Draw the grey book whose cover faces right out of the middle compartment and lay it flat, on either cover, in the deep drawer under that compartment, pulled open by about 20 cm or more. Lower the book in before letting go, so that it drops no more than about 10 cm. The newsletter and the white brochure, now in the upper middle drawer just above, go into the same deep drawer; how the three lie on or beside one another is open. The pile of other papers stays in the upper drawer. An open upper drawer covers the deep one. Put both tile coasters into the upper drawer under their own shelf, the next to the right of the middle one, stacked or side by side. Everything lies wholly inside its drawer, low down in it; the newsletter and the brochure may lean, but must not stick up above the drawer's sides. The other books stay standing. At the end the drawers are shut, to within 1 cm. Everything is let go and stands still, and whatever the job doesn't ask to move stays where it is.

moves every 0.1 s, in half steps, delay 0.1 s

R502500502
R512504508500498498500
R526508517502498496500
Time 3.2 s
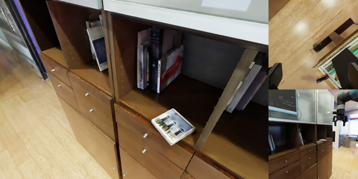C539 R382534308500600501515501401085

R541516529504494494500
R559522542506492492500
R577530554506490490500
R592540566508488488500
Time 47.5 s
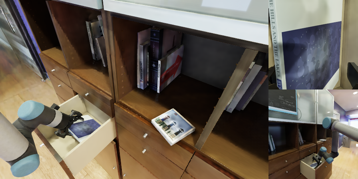C539 R424668373530589535557454568085

R488536490486498512500
R486540490484498512500
R488538492486500512500
R486538490486500512500
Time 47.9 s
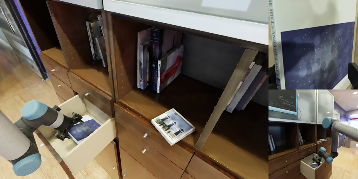C539 R422673371525592530559461570085

R486540490486500512500
R486540488486500512500
R488532492488500510500
R484530488488500510500
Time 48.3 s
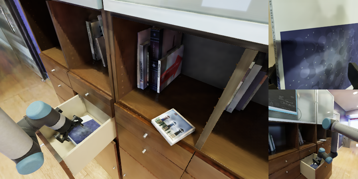C539 R421677369520595524561468572085

R482526484490498508500
R479526479490498508500
R477524477492498508500
R480518481494500506500
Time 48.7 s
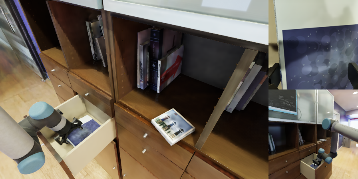C539 R419680367517596520562473574085

R488502492496500504460
R496486500498500502460
R504472506498500500460
R508460512
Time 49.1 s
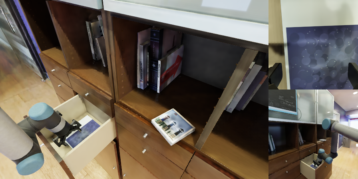C539 R417681366515597519562476574075

R512454514500500500465
R512450516500500500479
R512448516500500500494
R508458514500500500495
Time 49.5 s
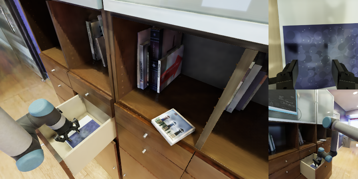C539 R418676367515597518562476574042

R506468512
R504480510
R502486508
R500490506
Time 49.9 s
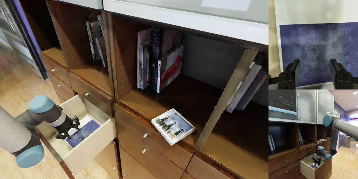C539 R419673368515597518563477574040

R500492506
R500494506
R500496504
hold
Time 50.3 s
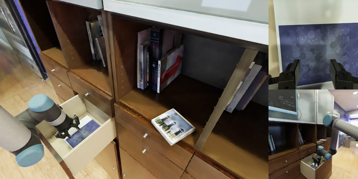C539 R419672368515597518562476574040

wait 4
R502498500
R504494502502506500500
R508484506506514500500
R512472512510524498500
R516458516516534498500
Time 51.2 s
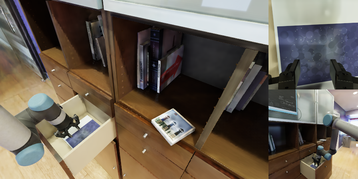C539 R420671369516597519565475572040

R519446521520544499500
R523434525526552501500
R525424527530558503500
R527414529534564503500
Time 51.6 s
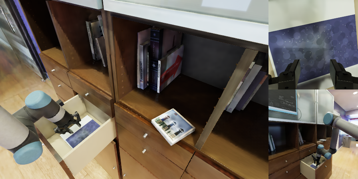C539 R422664372520595524577469556040

R529406531538570505500
R529400531542574507500
R529394531546576509500
R529388529548578511500
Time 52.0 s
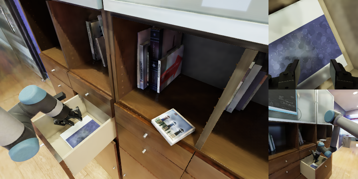C539 R425653376527591532590464526040

R527386527550578513500
R525384525552576515500
R523384523552574517500
R521386521554570517500
